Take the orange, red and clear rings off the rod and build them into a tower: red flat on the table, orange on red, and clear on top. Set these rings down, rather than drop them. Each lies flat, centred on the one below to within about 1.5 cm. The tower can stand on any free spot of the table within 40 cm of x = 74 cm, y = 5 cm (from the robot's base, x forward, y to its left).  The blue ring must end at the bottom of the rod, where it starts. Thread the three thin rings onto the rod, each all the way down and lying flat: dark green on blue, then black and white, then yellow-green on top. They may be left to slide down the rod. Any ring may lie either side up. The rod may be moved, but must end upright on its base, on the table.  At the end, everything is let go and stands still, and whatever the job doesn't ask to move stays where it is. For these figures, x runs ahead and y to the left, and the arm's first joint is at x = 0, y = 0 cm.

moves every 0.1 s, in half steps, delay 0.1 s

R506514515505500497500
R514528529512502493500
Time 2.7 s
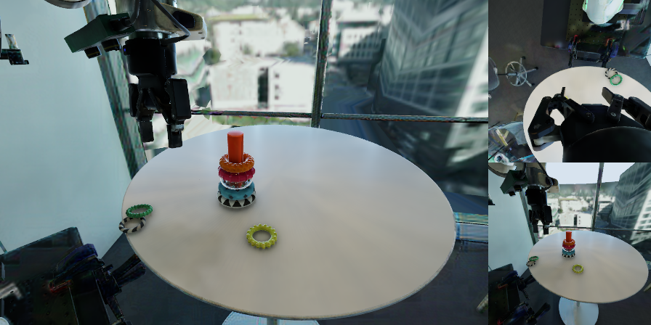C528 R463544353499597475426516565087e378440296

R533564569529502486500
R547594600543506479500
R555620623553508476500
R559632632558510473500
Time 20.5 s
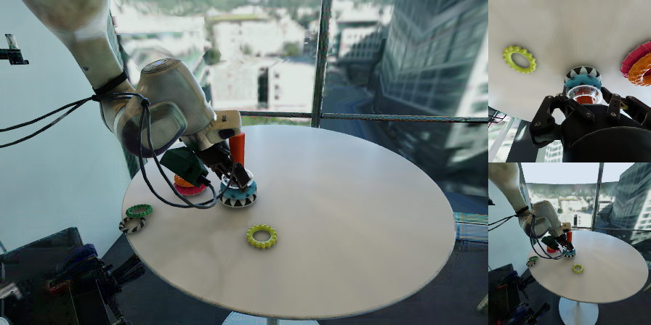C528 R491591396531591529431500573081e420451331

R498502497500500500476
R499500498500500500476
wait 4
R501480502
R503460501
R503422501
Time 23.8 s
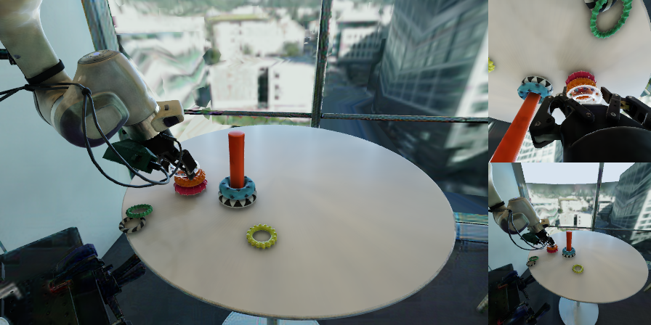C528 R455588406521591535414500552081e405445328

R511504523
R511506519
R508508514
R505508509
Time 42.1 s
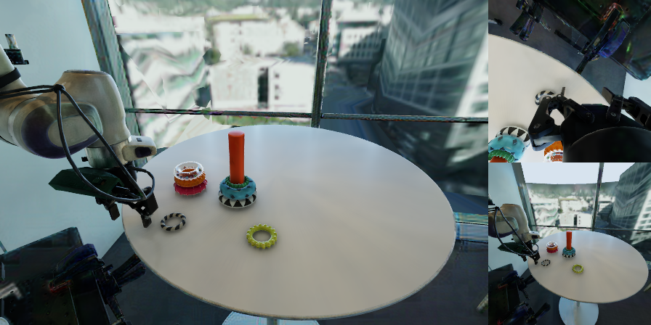C528 R430602372499600500405499530087e399442320

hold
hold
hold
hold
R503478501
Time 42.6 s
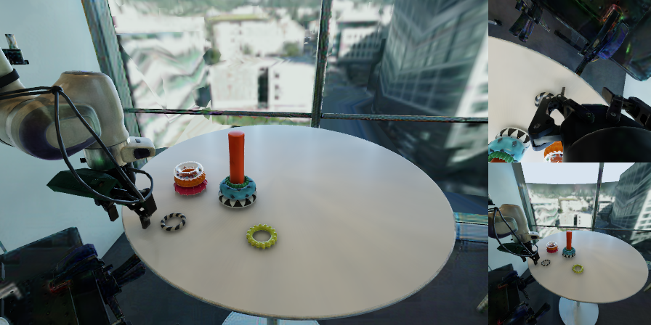C528 R430603372499600500405499530087e398441320

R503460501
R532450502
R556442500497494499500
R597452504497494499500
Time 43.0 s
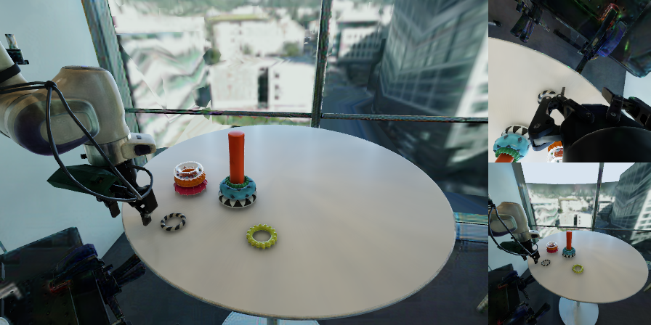C528 R432599372500600501405500532087e396441318

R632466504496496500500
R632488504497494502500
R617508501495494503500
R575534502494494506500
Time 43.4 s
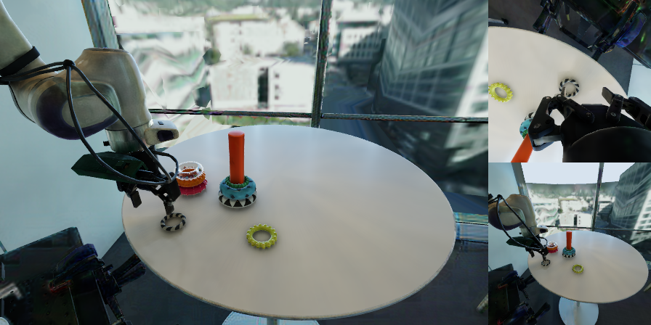C528 R449593373503600502406502533087e398441316

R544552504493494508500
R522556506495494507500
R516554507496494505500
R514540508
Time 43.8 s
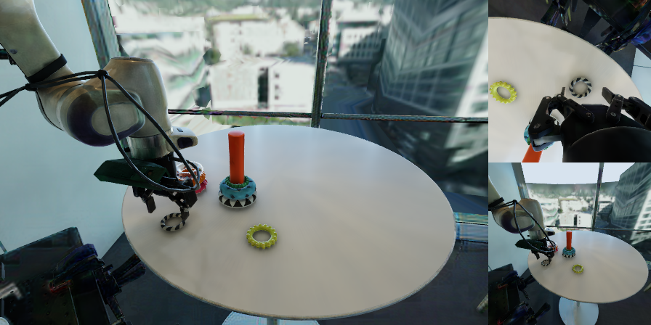C528 R453599373500600501405500531087e406443320

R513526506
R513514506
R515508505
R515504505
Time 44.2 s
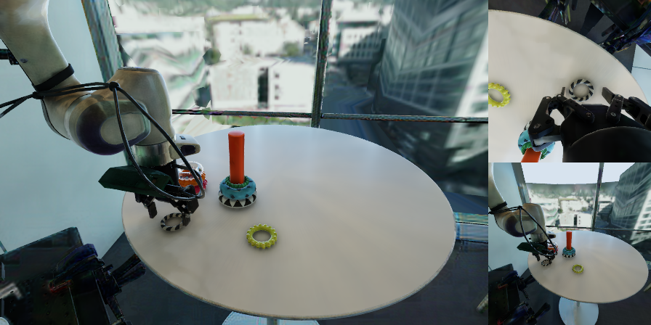C528 R453602373499600500405499531087e410444321

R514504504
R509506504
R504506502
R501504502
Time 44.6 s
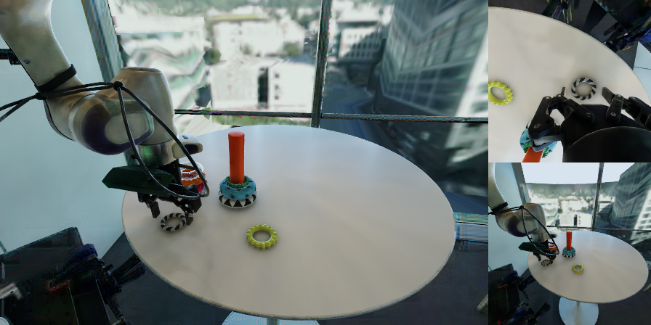C528 R455602373500600500405500530087e411445322

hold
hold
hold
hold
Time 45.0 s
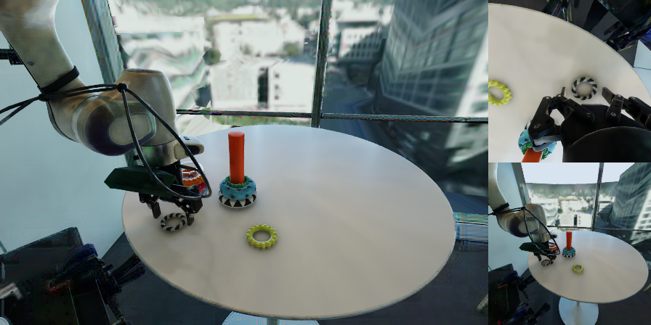C528 R455603373499600500405500530087e412445322

R498498497
R498498497
R498498497
R498498497
R498498497
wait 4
R500496500500500500460
R500496500500500500460
R500496500500500500460
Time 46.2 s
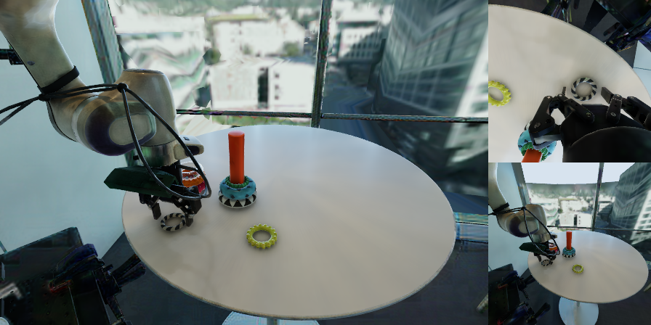C528 R455603373499600499405500530075e412445322

R500498500500500500465
R500498500500500500474
R500500500500500500479
R500500500500500500479
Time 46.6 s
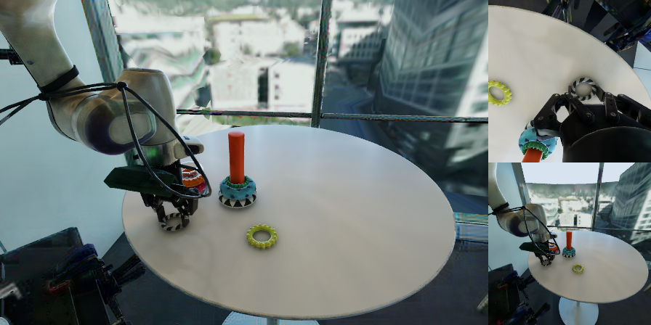C528 R455602373500600499405500530061e411445322

R498500501500500500479
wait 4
R500480500
R500460500
R516410512
R534366522
R561334536
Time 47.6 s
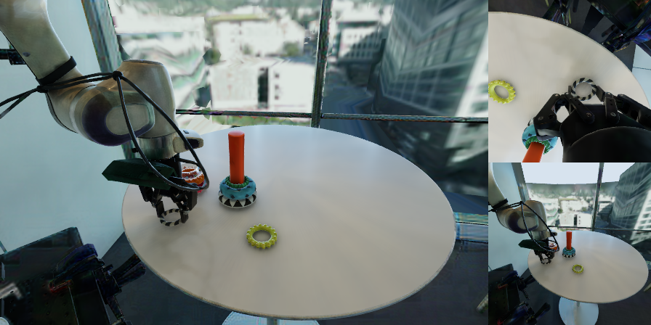C528 R456595374499600498405500532061e405443319

R580318546
R589318553
R593326557
R603342562505496504490
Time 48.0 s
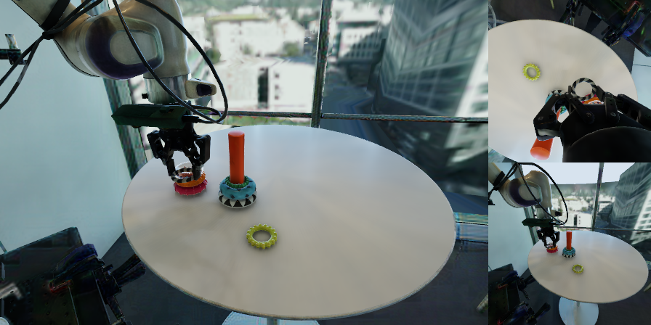C528 R467567381502600498405503532061e394440312

R613354571506496506490
R623392576504496507490
R631428581502496508490
R618494572501496506490
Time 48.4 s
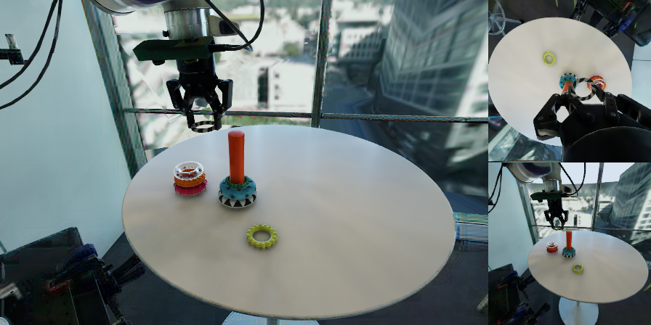C528 R479546389503600499405503532061e394440312

R603548562500494507490
R575578542500496507490
R551582528500496507490
R538558522
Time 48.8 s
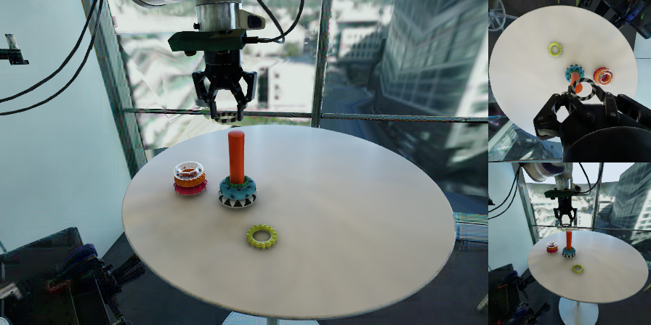C528 R490548396500600498405500531061e406442318

R533536518
R530518515
R528514512
R525514511
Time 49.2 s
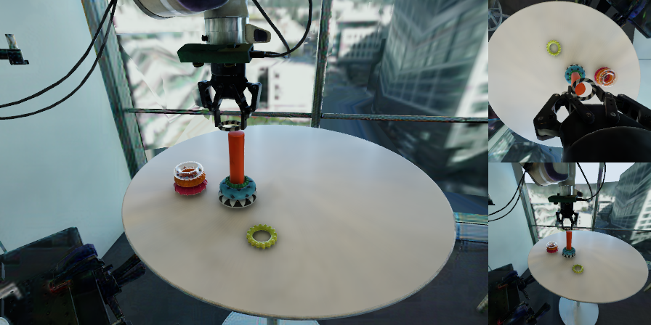C528 R491551397498600498405499531061e410444320

R524516509
R521516508
R517514506
R512510505
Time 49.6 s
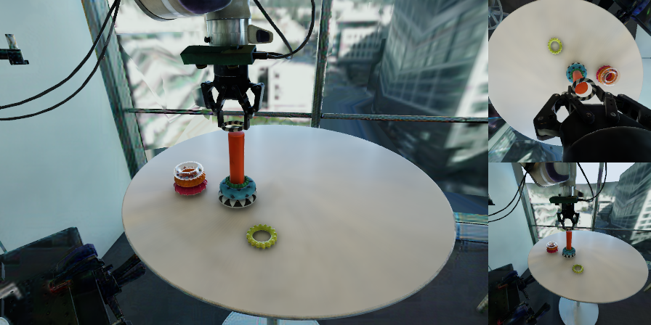C528 R493552398499600499405500531061e411444321

R505504501
hold
R497496499
R496494500
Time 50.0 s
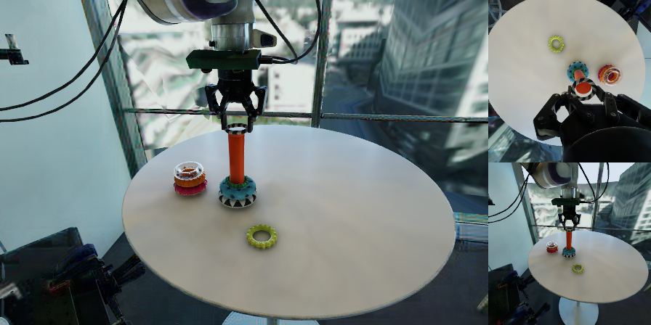C528 R495553398499600500405499530061e413445321

R495496499
R495496499
R495498499
R495498499
R495498499
R495498499
R495506499
R496514498
R495526496
R495536496
R495544496
R495550496
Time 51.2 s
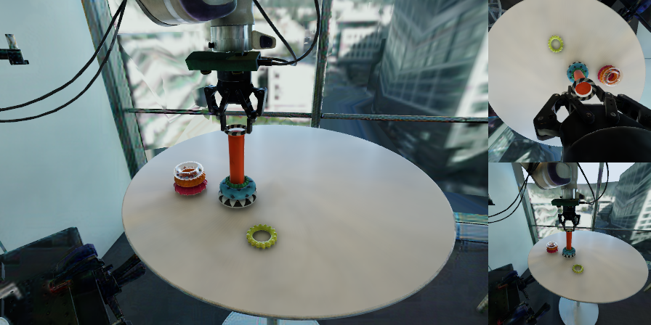C528 R494555398499600500405499530061e413445321

R499542498
R500532500
R502520499
R503514501
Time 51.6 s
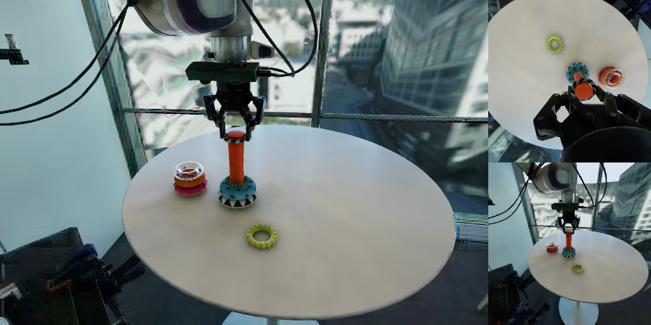C528 R493559398499600500405499530061e414445322

R503512501
R502512499
R500510500
R500506500
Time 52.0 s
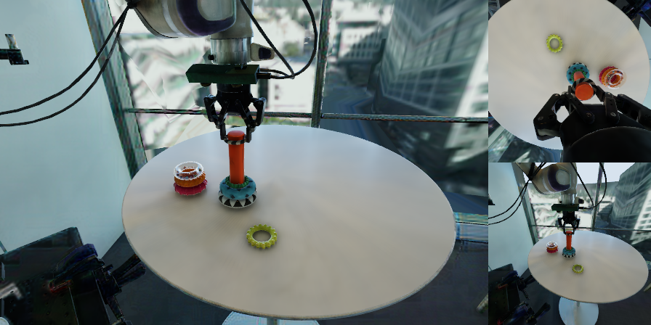C528 R494560398499600500404499529061e414446322

hold
hold
hold
hold
R502498499499502498521
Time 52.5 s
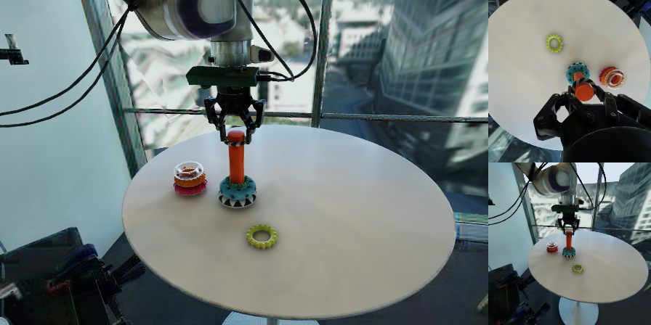C528 R494561398499600500405499530061e414446322

R502498499500500500521
R500498500500500500521
R500498500500500500513
R500498500500500500505
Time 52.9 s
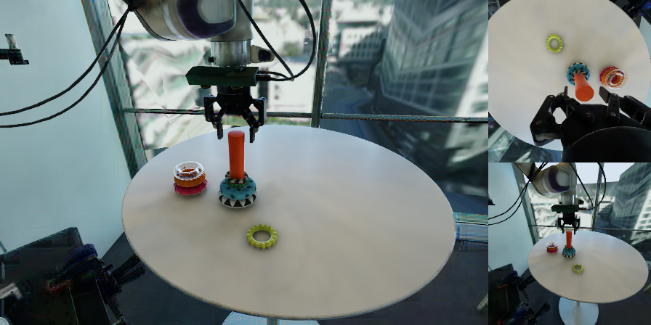C528 R494561398500600500405500530082e414446322

hold
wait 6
R500478500
R500460500
R499436494
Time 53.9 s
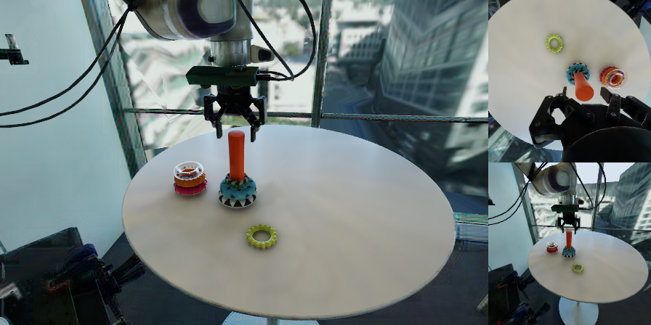C528 R494560398500600500405500530081e414446322

R495422487
R490454462
R485494439
R487558403499498505505
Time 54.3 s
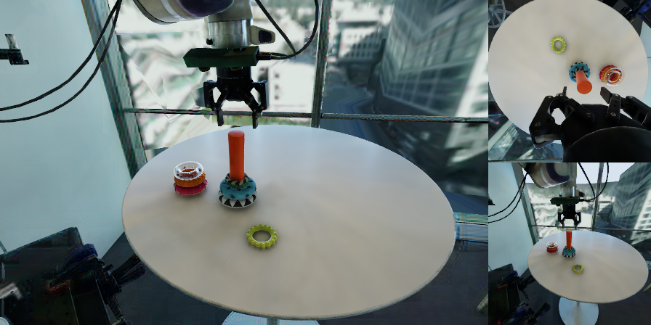C528 R495551396503600500405503531081e411444320

R488606373500498507505
R506634360503496505500
R520644356505496504500
R543644371505496504500
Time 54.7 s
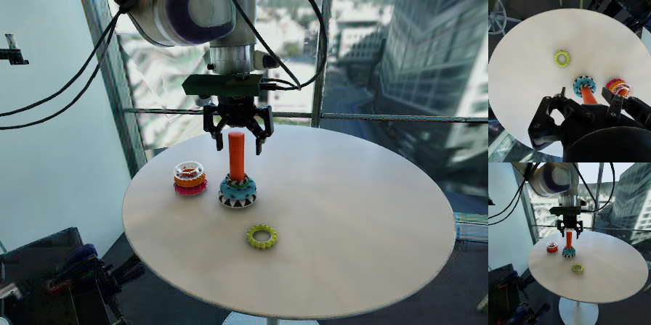C528 R496565380501600498405502532087e411444318

R564644387504496502500
R562646420504496502500
R554648445502496503500
R533630474502494503500
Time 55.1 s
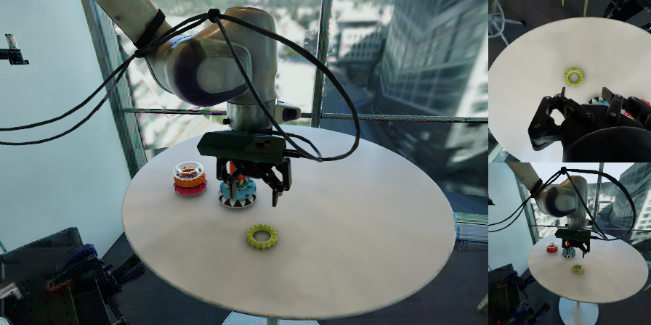C528 R505587361500600499406501533087e422448318

R521608492501494502500
R516578504501494502500
R515556505500494500500
R515532505
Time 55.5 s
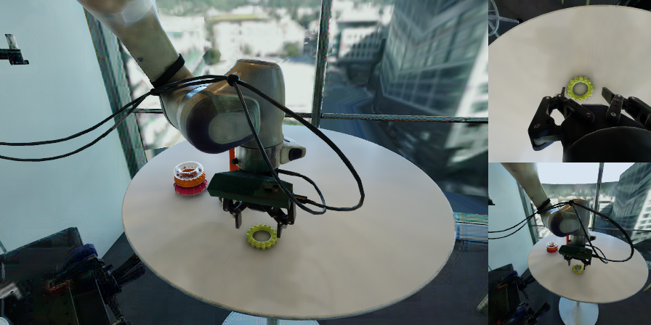C528 R506601359499600499405500532087e431453320

R514518504
R511510503
R511508503
R510508501
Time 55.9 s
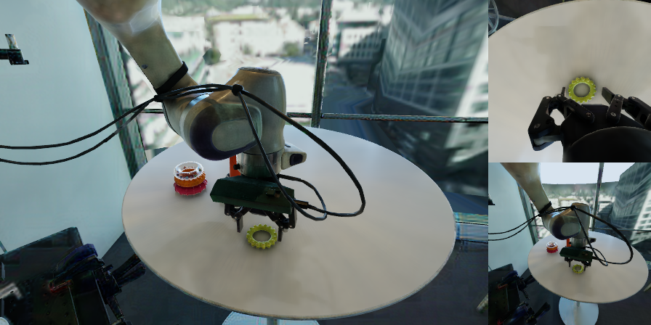C528 R506602359500600499405500531087e433455321

R507510500
R505508501
R503506501
hold
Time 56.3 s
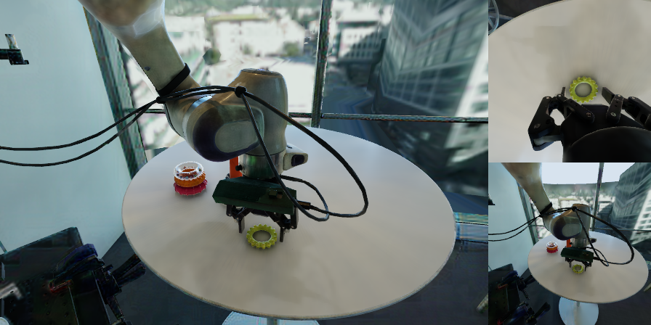C528 R507603360500600499405500531087e434455321

hold
hold
hold
hold
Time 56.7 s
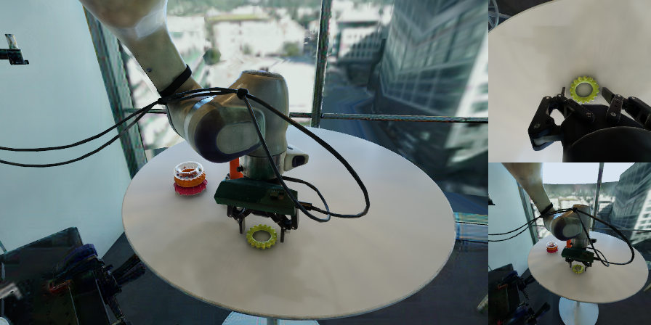C528 R508603360500600499405500530087e434456321

R499498498503500501460
R499498498503500501460
R499498498501500502463
R497498499501502502472
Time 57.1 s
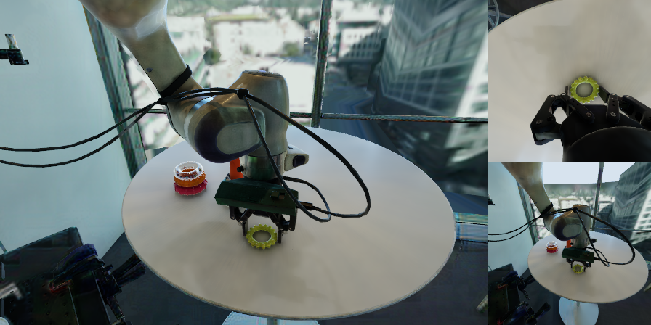C528 R508603360500600499404500530066e434456321

R496500500501502502480
R494500501501502502480
R494500501501502502480
R495500503
R494500501
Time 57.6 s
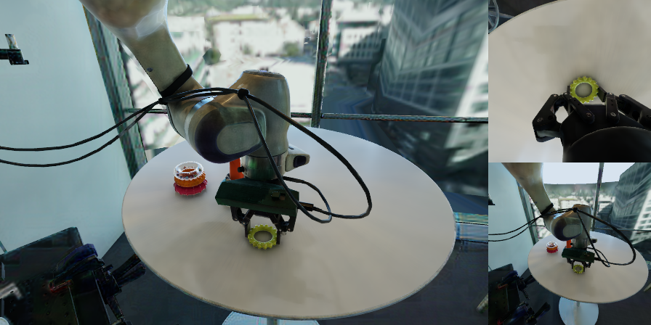C528 R508603359500600499405500530066e434456321

R496500500
R496500500
R496482500
R496464498
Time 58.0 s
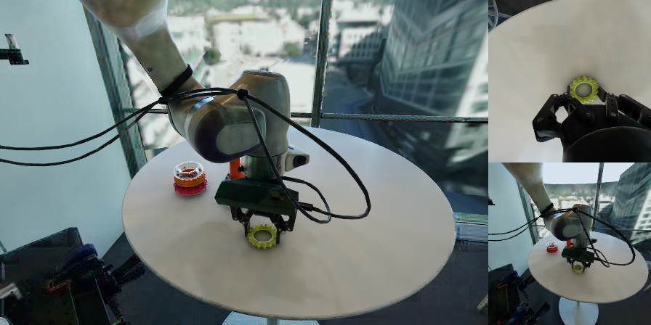C528 R508603360500600500405500531066e434455321

R494414506
R492366509
R486324524
R482300533
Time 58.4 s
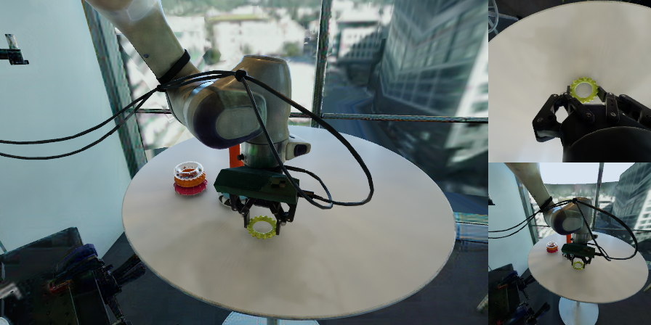C528 R508591362499600500405499531066e427451319

R475296549
R470302559
R461324583
R455344605
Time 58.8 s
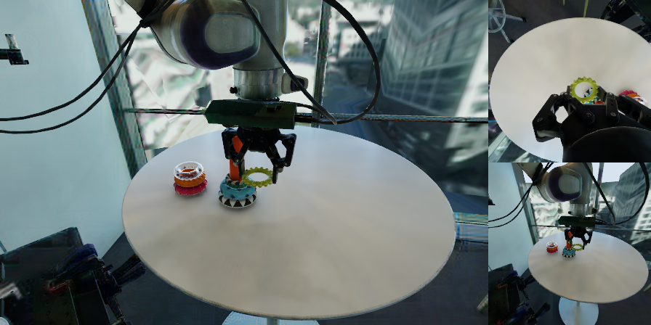C528 R504563370499600501404499529066e414444316

R449386627
R448420641
R459470624498506501490
R469508601498506501490
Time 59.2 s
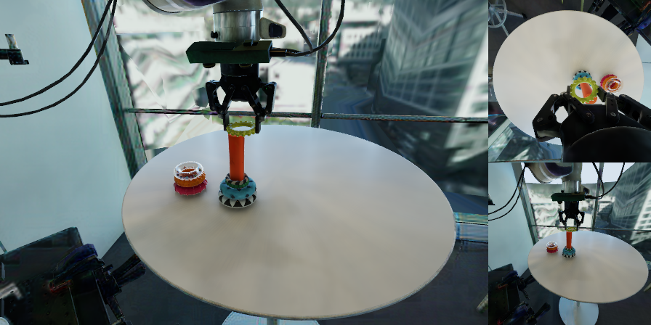C528 R495547390500600501404500527066e408442317

R490534562497506502490
R506546534496508500490
R519534517496508498490
R525518511498506497490
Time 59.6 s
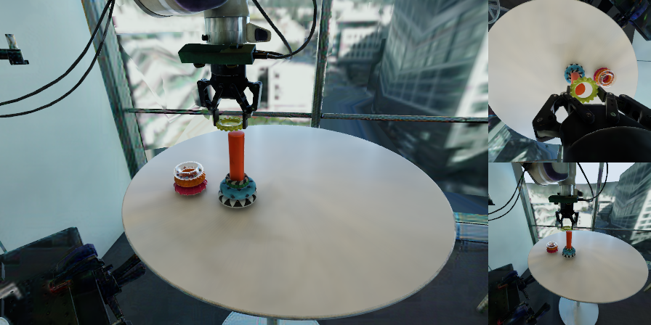C528 R491552397497600501404497528066e409444319

R524504509497506495490
R523498507499506494490
R522496506498506492490
R522498506496506493490
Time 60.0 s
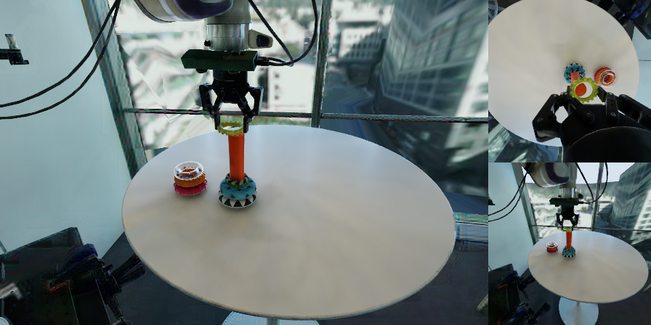C528 R492553397497600501404497529066e411444320

R519498505497504495490
R512502505
R506502503
R503502501
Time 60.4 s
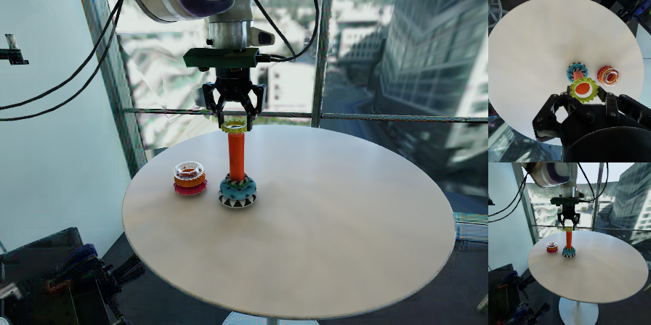C528 R494553398499600500405500530066e412444321

hold
hold
hold
hold
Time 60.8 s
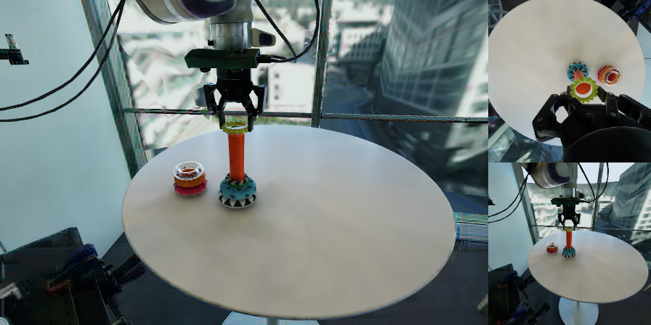C528 R494553398500600500405500530066e413445321

R500508500
R502516499
R500528500
R499536498
R495544496
R493546492
R492536491
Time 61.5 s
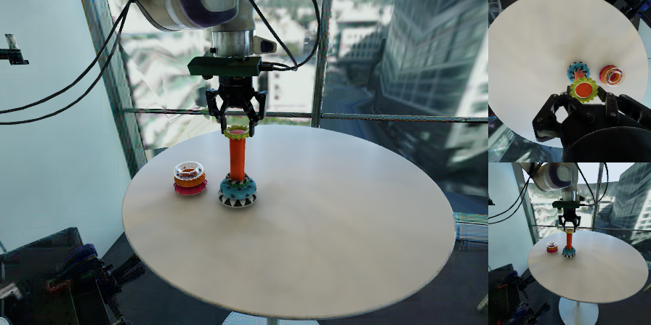C528 R495558398499600500405499530066e414446322

R492522491
R493512492
R493504492
R493504492
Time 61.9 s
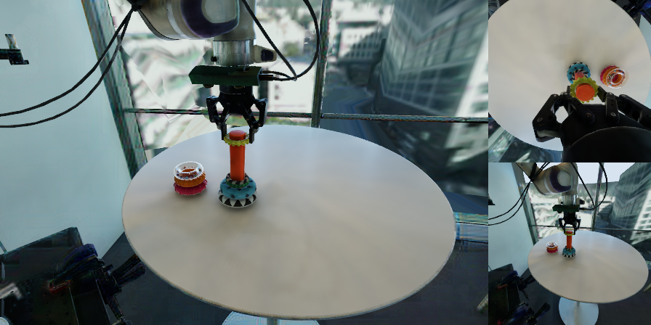C528 R495561398499600500405499530066e415446323

R493504492
R493502492
R493500492
R494498494
R495494496
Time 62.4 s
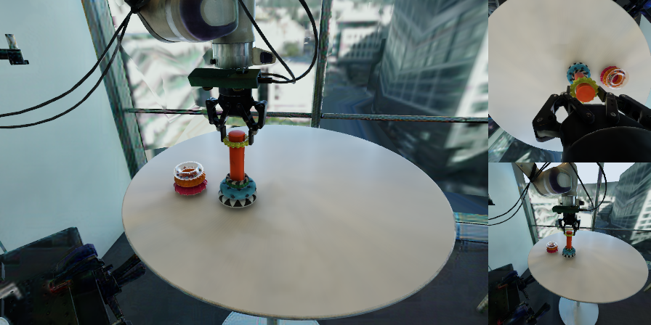C528 R494562398499600500405499530066e415446323

R498494497
R498494497
R499496498
hold
